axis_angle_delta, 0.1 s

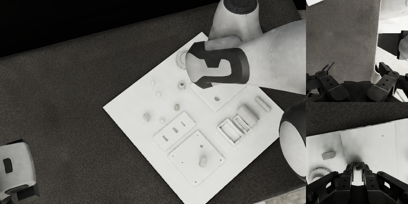R 562 -271 45, 0 0 -100, -98 -22 0, 14. L 322 256 310, -3 -2 -100, -100 -3 3, 85. Camera 163 41 1033, 34 -11 -93, -30 -95 0

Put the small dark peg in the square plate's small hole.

right rotation: 0.10 0.99 0.01 0.1; gripper: 0.0
